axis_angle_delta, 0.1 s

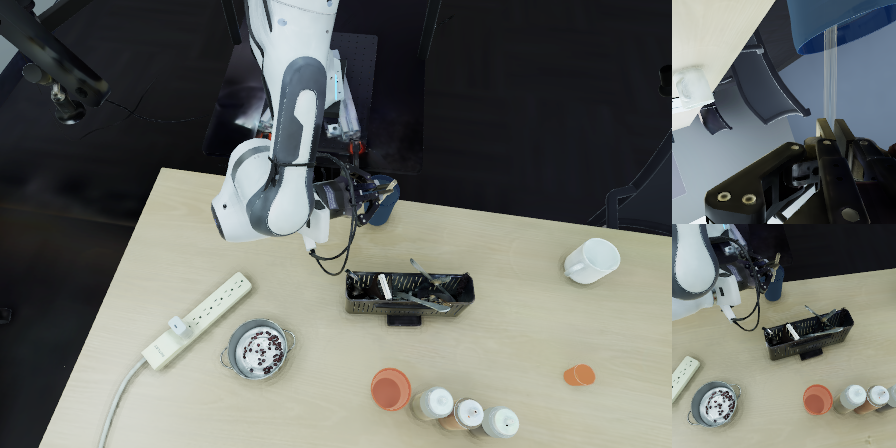R 361 214 189, -46 84 -29, -87 -37 32, 8. Camera 817 164 893, -46 -5 -89, -11 99 0

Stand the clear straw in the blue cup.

position: 0.6 -0.1 -0.9; rotation: -0.78 -0.47 0.40 0.4; gripper: 0.0
